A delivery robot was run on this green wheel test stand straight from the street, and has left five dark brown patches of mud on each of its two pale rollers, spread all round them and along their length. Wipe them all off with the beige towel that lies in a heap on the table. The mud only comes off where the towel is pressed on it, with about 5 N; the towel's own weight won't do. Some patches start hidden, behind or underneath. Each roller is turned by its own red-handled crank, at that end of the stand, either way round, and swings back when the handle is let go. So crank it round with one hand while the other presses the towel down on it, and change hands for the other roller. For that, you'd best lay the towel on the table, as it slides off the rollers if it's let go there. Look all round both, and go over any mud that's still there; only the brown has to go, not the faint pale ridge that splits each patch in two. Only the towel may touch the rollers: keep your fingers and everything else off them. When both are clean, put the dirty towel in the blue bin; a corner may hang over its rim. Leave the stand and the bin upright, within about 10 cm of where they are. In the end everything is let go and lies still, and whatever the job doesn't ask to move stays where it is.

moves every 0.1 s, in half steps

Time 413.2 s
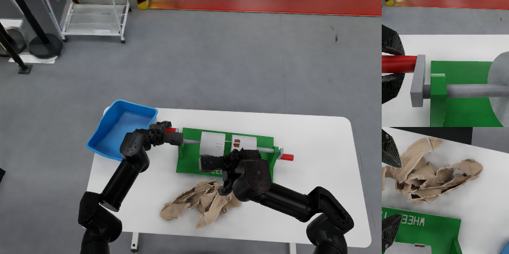C564 R519795338472596500493498600075e596744287 L472821407528581551490555417027e429751292

R488512493497492497500e496478514 L494506495
R496508499499494496500 L494506495
R493512498497496497500 L494508495
R488512495497494497500 L494506495
R493508496498494499500 L494506495
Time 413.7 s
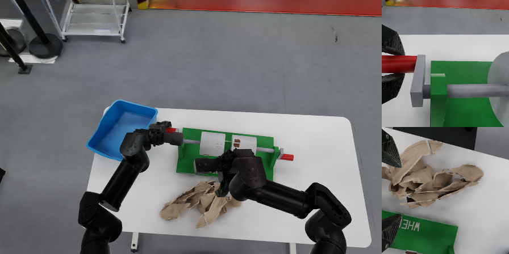C564 R517798337474597497488500599075e594742289 L472821407528581551490555417027e429751292

L494506495
Re501490504 L494508495
Re501490504 L494506495
R505500503 L494506495
L494506495
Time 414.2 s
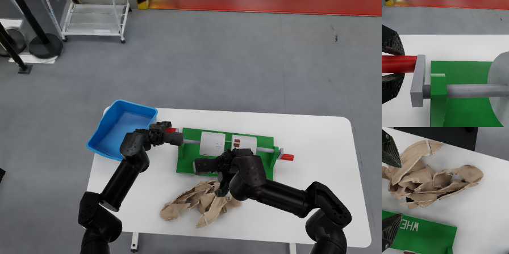C564 R517798337475597497487500599075e594741290 L472821407528581551490555417027e429751292

L494506495
L494506495
L494508495
L494508495
L494506495
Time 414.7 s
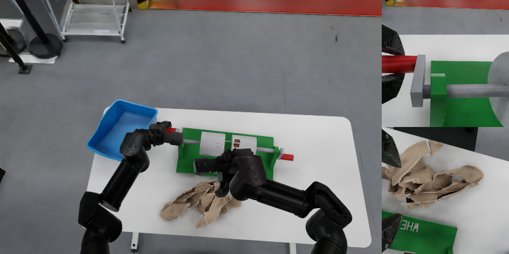C564 R517798337475597496487500599075e594741290 L472821407528581551490555417027e429751292

R490520501498500494520 L494506495
R480540502497498490520 L494506495
R468558497495494491517 L494506495
R468566499495494491508 L494508495
R474558497495496491500 L494508495
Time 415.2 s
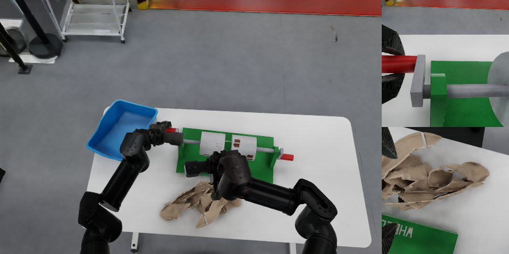C564 R512810337482598493485504599095e587744293 L472821407528581551490555417027e429751292

R480556495496498495500 L494506495
R487552498 L494506495
R492550494 L494506495
R490538495499498498500 L494506495
R491524496 L494506495
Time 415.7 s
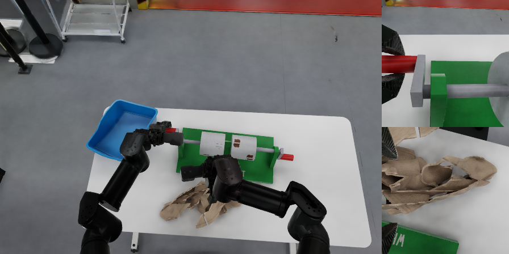C564 R510821337484598492484505599095e582748292 L472821407528581551490555417027e429751292

R491520496 L494506495
R495520497 L494506495
R494520495 L494506495
R495518497 L494506495
R495518497 L494506495
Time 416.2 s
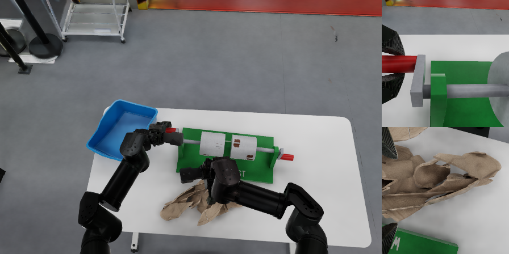C564 R509824337484598492484505599095e581750291 L472821407528581551490555417027e429751292

R495518497 L494506495
R495516497 L494506495
R495510497 L494508495
R497506497 L494506495
R497502497 L494506495
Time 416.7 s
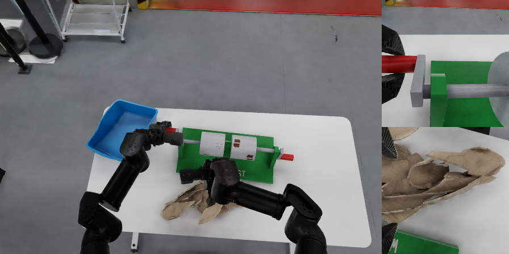C564 R509827337484598492484505599095e580751291 L472821407528581551490555417027e429751292

R497502497 L494506495
R497502497 L494506495
R497502497 L494506495
R497500497 L494506495
R498500499 L494506495
L494508495
L494508495
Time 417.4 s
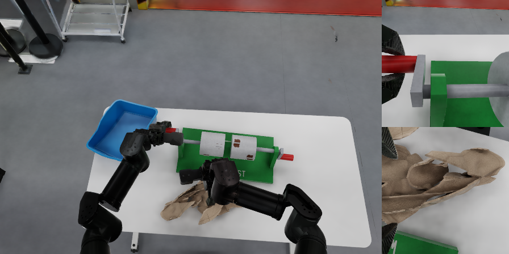C564 R509827336484598492484505599095e580751291 L472821407528581551490555417027e429751292

L494506495
R498500501500500500460 L494506495
R498500501500500500460 L494506495
R500500500500500500460 L494506495
R502500499500500500460 L494506495
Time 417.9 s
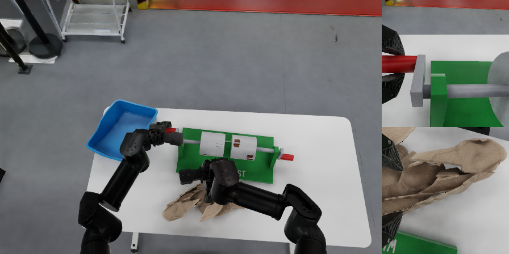C564 R508827336484598492484505599061e580751291 L472821407528581551490555417027e429751292

R501500498498500501460 L494506495
R502502499500500500460 L494508495
R502502499500500500460 L494506495
R502502499500500500460 L494506495
R502502499499502498460 L494506495
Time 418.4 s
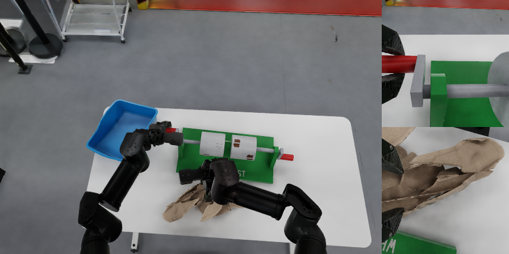C564 R508827336484598492483505598055e580751291 L472821407528581551490555417027e429751292

R502502499 L494506495
L494506495
R504502499 L494506495
R504502499 L494506495
L494508495
L494508495
L494506495
L494506495
R502482501502502501490 L494524487
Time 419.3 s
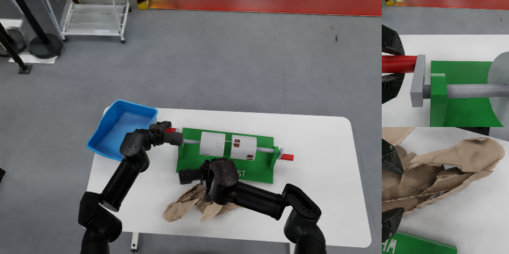C564 R508827336484598492484505599054e580751291 L472822407528581551490555417027e429752292

R503462503504504501490 L493540481
R502438508509504502490 L491548467
R499422513511504503490 L491540461
R498440509507504504490 L491530469
R499440511509504504490 L492520467
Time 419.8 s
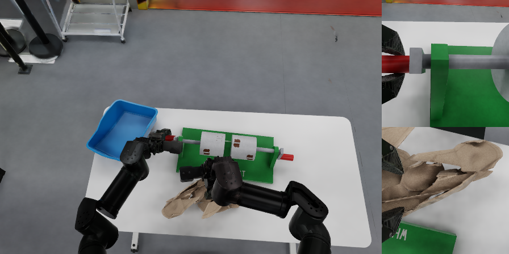C564 R509815337483599498488500599054e583747292 L471828401528582551489555417027e426756288

R503432510509506504490 L490518457
R499440511509504504490 L492514465
R502442514509506504490 L492506467
R504432515511506503490 L490500457
R501440518509504504490 L492498465
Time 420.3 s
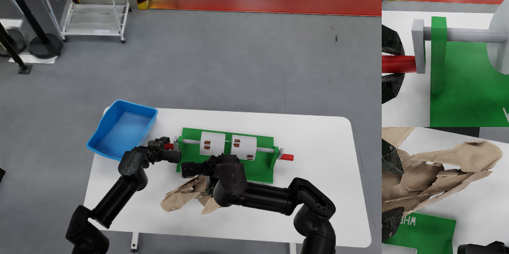C564 R510800339481598506493492599054e586741294 L470830391527582550489555417027e418760281

R502442522509506504490 L493490469
R506436529511508503490 L492482465
R504444528511506503490 L492486473
R508446533513508502490 L493476477
R510438541516510504490 L492464473
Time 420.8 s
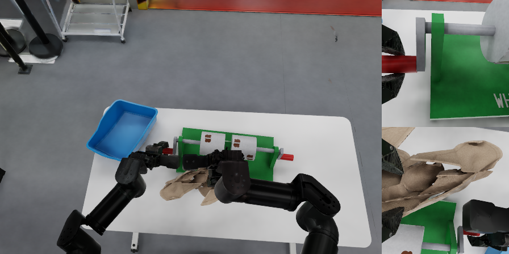C564 R512788346480597516500484599054e587735296 L469825384527582550489554416027e411761276

R512428555518510505490 L493454477
R513430559518510505490 L496448485
R516432564518512505490 L497446497
R519430572520514505490 L497444505
R514442554516512504490 L499444517
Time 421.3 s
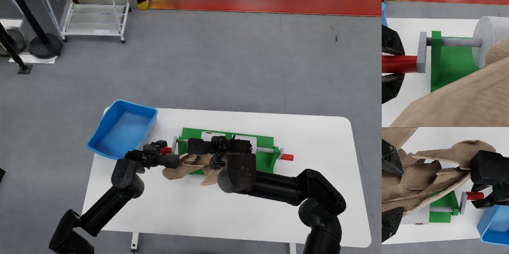C564 R515773359480593531509470595054e587729298 L469814381527583549489553416027e407759275

R511450547514510504490 L500446527
R503470524507504502490 L500466521
R501484512 L498490509
R499492504 L497508497
R499494504 L497508497
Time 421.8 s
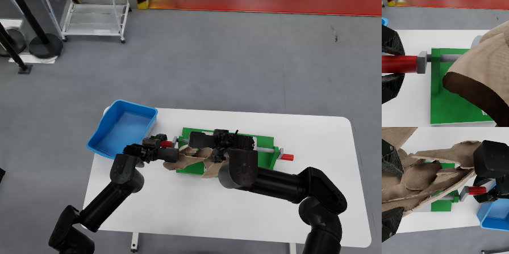C564 R516769363480591535512467594054e587728298 L469807385528582551489555417027e408757278

R499492504 L497506497
R499492504 L497506497
R499494504 L497506497
R501496502 L498504499
R501496502 L498504499
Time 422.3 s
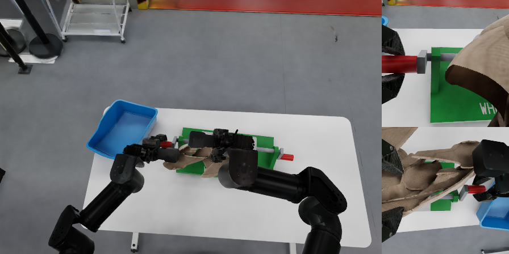C564 R516768364480591535512467593054e587728298 L469807384528582550489555417027e408757278

L498504499
L498504499
L498504499
L498504499
R516504512501504504490 L498504499
R534510524500508506490 L498504499
R554520536498516509490 L498504499
R567522551499522511490 L498504499
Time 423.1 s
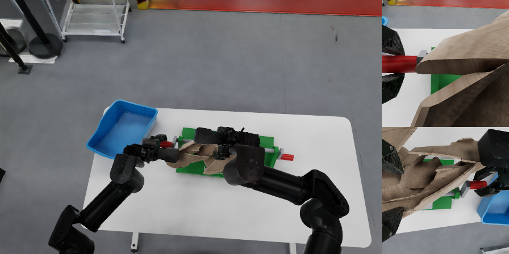C564 R522770369477590537519467593053e589731297 L469807384528582550489555417027e408757278

R560516543500518506490 L498504499
R518518520495514510490 L498504499
R505518524496518514490 L498504499
R499520525495522518490 L498504499
R492520523495522518490 L498504499
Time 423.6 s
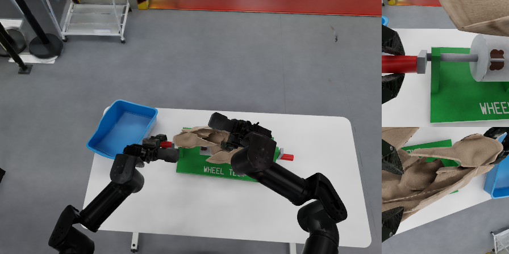C564 R528773377474588540540472587053e588737295 L469807384528582550489555417027e408757278

R487518520495522518490 L498504499
R487518520495522518490 L498504499
R486520517495524518490e456538498 L498504499
R487522512495524518490e453540497 L498504499
R480528504495520518490 L498504499
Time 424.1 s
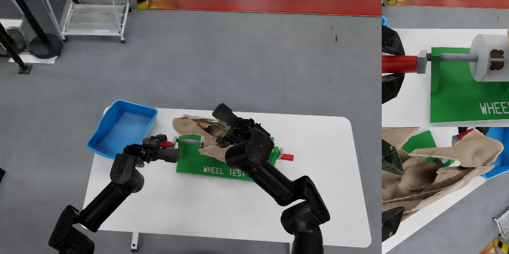C564 R527777383471585544562482577053e578745295 L469807384528582550489555417027e408757278

R487526504496520516490 L498504499
R487520498497512511490 L498504499
R485524492495510510490 L498504499
R493516496496512509490 L498504499
R485524492495510512490 L498504499
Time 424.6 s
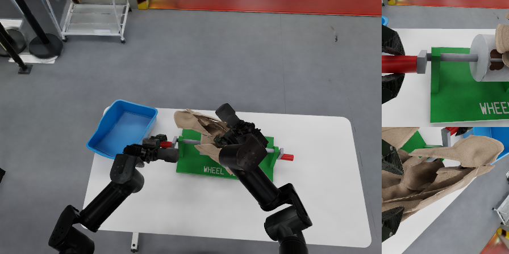C564 R526781384469583547573489568053e568754292 L469807384528582550489555417027e408757278

R490520493496508509490 L498504499
R490518495496508509490 L498504499
R486518496496510509490 L498504499
R490514495498508507490 L498504499
R488510493 L498504499
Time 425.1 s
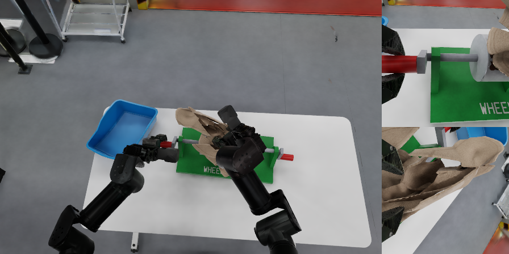C564 R525784383469582549579494561053e561759289 L469807384528582550489555417027e408757278

R493504496 L498504499
R491502496 L498504499
R493502496 L498504499
R493502496 L498504499
R493502498 L498504499
R495500497 L498504499
L498504499
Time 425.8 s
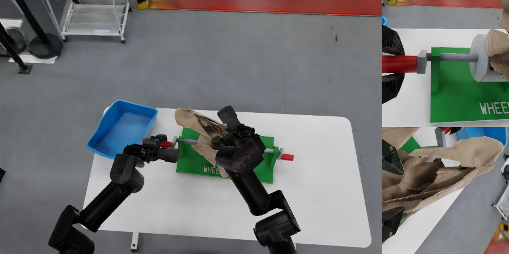C564 R524784383468581548579495562053e561759289 L469807384528582550489555417027e408757278

L498504499
L498504499
R500506500 L498504499
R501512502 L498504499
R501514502 L498504499
R500516500 L498504499
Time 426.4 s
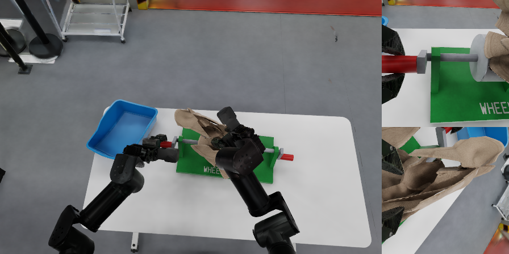C564 R524786383468581548578494562053e560760288 L469807384528582550489555417027e408757278

R502518499 L498504499
R502520499 L498504499
R500500500500500500490 L498504499
R500500500 L498504499
L498502499
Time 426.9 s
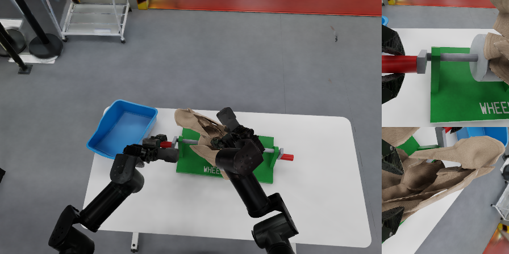C564 R523786383467581549578494562053e559761287 L469807384528582550489555417027e408757278

L498502499
L498502499
L498502499
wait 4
R500506500 L499484519
R500510500 L502466537
R499514498 L505462555
R493520492 L507468560
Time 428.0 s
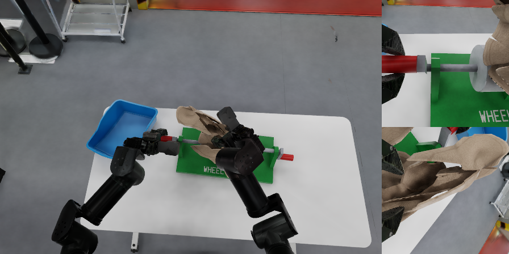C564 R524786385469580551579492561053e559761287 L470804390528583549489554416027e411754283

R490522488494498502490 L506484557
R490522486492498502490 L505496555
R487522485492498502490 L505510553
R487522483492498502490 L504520549
R485522484492498502490 L503532541
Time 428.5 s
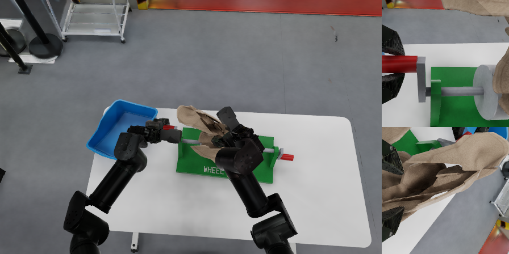C564 R524786385469580551579492561053e558761287 L472805403528582550489555417027e420750290

R485520484492498502490 L501542533
R483520484492496502490 L500552523
R483522484492496502490 L498558515
R483522484492496502490 L497564503
R483522484493498504490 L496566493
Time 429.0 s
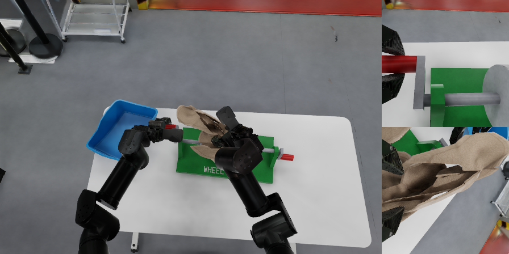C564 R524786385470581551579492561053e558761288 L472815408528581552489556418027e428750293

R481520485493498504490 L494568481
R483522484493498504490 L492568473
R483522484492496502490 L491566461494498502490
R485522484492498502490 L490562451492500502490
R487522483492498502490 L491546446
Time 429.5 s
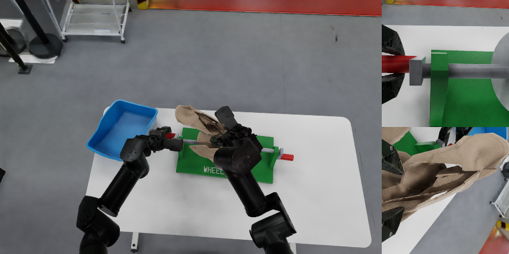C564 R523786385469581551579492561053e557761288 L471828402528581551490555417027e426755289

R487524485492498502490 L491534446
R487522485492498502490 L490520445
R487522485492498502490 L490510445
R487524485492498502490 L491496448
R487524485493498504490 L492484450
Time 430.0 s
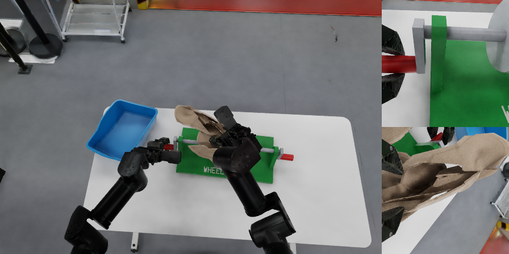C564 R522786386469581550579492561053e557760288 L470830391527582550490554417027e417760281

R487524485493498504490 L492472457
R489524484492498502490 L494462464
R487524483492498502490 L495450474
R487524485492498502490 L495444483
R489524484492498502490 L496438495
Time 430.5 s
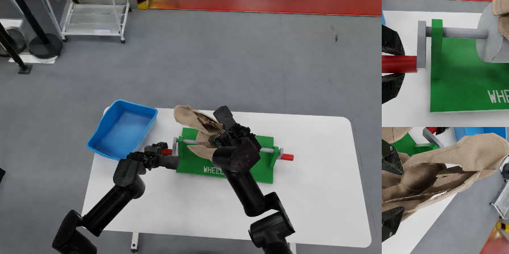C564 R521786386468581550578492562053e557760288 L469821381527583548489552416027e409760276

R489524484494498502490 L499432504
R489522484494500502490 L501430516
R487522485492500502490 L501430527
R489524484492498502490 L503432539506500498490
R489522484494498502490 L504432551508498498490
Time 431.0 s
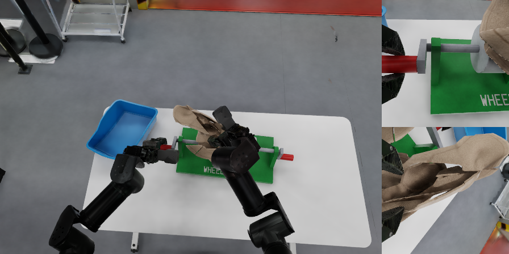C564 R521786386469581550579492561053e556760288 L469810383527585546489550414027e408756279

R489522484494498502490 L505438561510498499490
R489524484492498502490 L506448565510498499490
R487524485492498502490 L506468558506498500490
R487526485492498502490 L504484551
R489524484492498502490 L503492541
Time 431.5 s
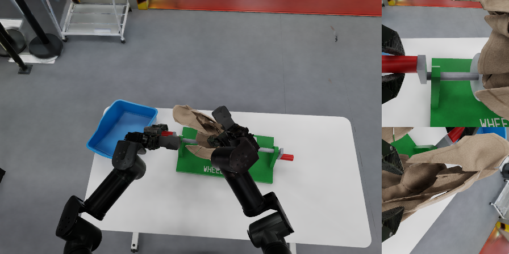C564 R520786386469581550578492562053e556760288 L470803394527583549489553416027e414753285

R491524484492498502490 L503500530
R491522484492498502490 L501502525
R491522484492500502490 L501504518
R492522486492500502490 L501506516
R492520486494498502490 L501506516
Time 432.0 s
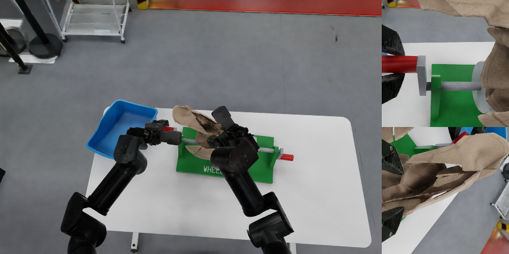C564 R520787385469581550579493561053e556760288 L471803399527582550489554417027e417751288

R490520486494498502490 L501508516
R490520486494498502490 L499506511
R492520486494498502490 L499504504
R492520486494498502490 L499502502
R492520486494498502490 L499502502
R492520486494498502490
R492520486494498502490
R492520486494498502490
R492520486494498502490
R492520486494498502490
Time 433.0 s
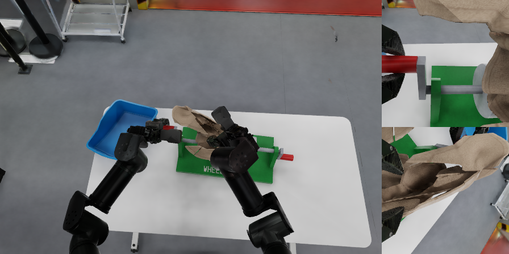C564 R520787385469581550578492562053e556760288 L471804401527582550490554417027e420750290

R495518489494498500490 L502518520
R499518490494496495490 L503532541
R503520489491494492490 L502546537
R507522490491496492490 L501552525
R510522493493496492490 L499558513
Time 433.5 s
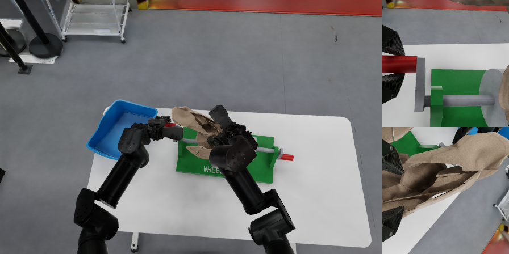C564 R520786386471583548576489564053e557758290 L472813408527582551490555417027e427749293

R513520494495496489490 L497562503
R515520494495498489490 L495562491
R515518496493498490490 L495562483
R516518497493498492490 L494560473
R516516497495498491490 L492558465
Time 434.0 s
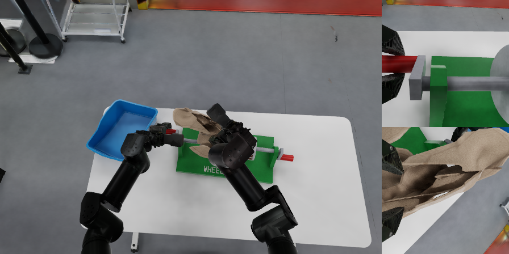C564 R523787387477585546573484566053e558755292 L472825406527582551490555417027e429752292

R516516497497496488490 L492544459
R516514497497496488490 L491540455
R513514496496498493490 L491530446
R509512495 L490520445
R505512496 L490506445
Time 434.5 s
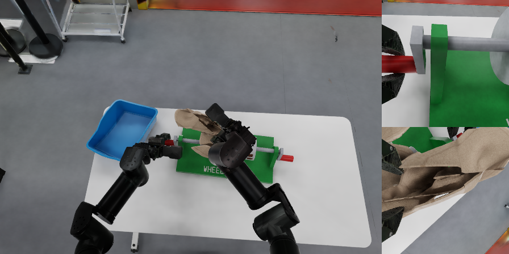C564 R524787387480587545571481568053e559754293 L471830397527582551490555417027e422759284

R503512495 L491494448
R503512495 L493480454
R500512494 L492470459
R500514494 L495458468
R498512494 L495448476
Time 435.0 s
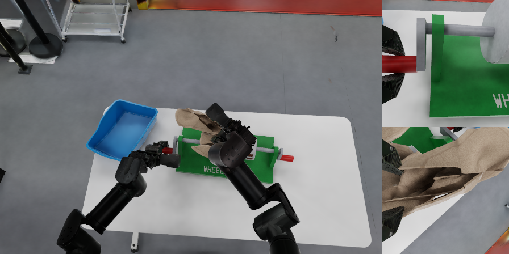C564 R525787387481587545571480568053e559754293 L469824384527583549490553416027e412761277

R496512495 L497440488
R494512493 L497436497
R492512494 L499432511
R492512494 L501430518
R491512492 L503430532
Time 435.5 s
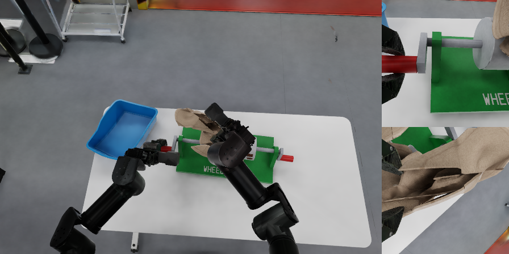C564 R524787388481587546571480568053e559753293 L468813382526584547489551415027e409758277

R491514492 L504430543506500498490
R491514492 L505436555508500498490
R489514491 L507438560508500498490
R489514491 L508456562506498498490
R489514491 L507472560
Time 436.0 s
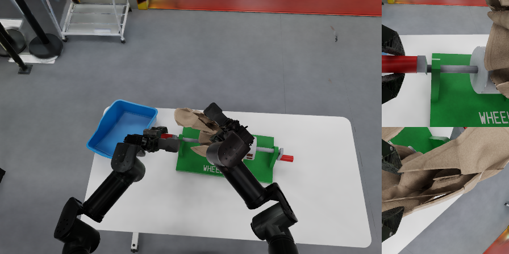C564 R523787388481587546571479568053e558753293 L470803393527583548489553416027e413753284

R491516490 L506490557
R491516490 L505502555
R493516490 L506516548
R493516490 L505528544
R493516490 L502540535
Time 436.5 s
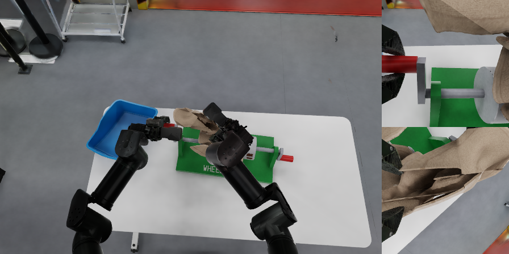C564 R523787388481587546571479568053e557753293 L472806405528582550489555417027e422749291

R493516490 L501550527
R493516490 L499558517
R493516490 L498564507
R493516490 L498546499
R493516490 L495544489
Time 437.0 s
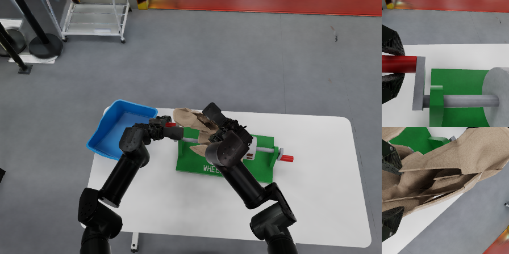C564 R523787388481587546571479568053e557753293 L473815410528581552490556418027e430749294

R493514490 L494546487
R493514490 L496550485
R495516489 L495542483
R495516489 L494538481
R495516489 L494534481
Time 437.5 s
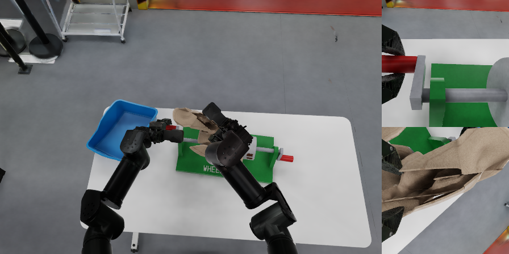C564 R522787388481587546571479568053e557753293 L472820409528581552490556418027e431750294

R493516490 L494532479
R493516490 L494530479
R495516489 L494530481
R495516489 L495528483
R495516489 L496522487
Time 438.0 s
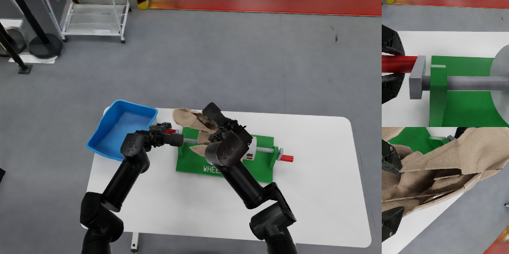C564 R522787388481587546571479568053e557753293 L472825407527582551490555417027e430752292

R495516489 L497514490
R495514489 L498510494
R495514489 L498508494
R495514489 L498508494
R495514491 L496508495
